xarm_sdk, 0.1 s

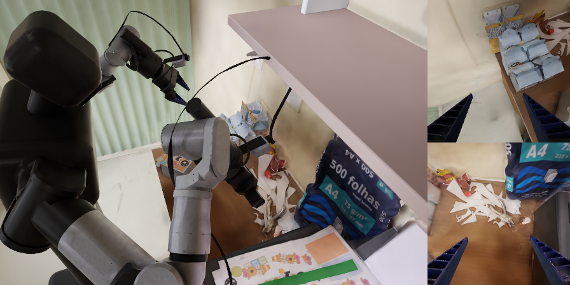R 441 -218 199, 57 9 -82, 14 -99 -1, 103. L 400 253 188, 68 -19 -71, -34 -94 -8, 86. Camera 189 -627 816, 24 68 -69, 94 -34 0
right.set_servo_cartesian([441.3, -218.2, 199.0, -179.4, -35.4, 7.8])
right.set_gripper_position(850)
left.set_servo_cartesian([400.1, 252.7, 188.0, -173.8, -44.3, -24.4])
left.set_gripper_position(710)

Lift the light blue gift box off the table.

left.set_servo_cartesian([384.4, 223.1, 184.9, -172.5, -40.0, -27.3])
left.set_gripper_position(707)
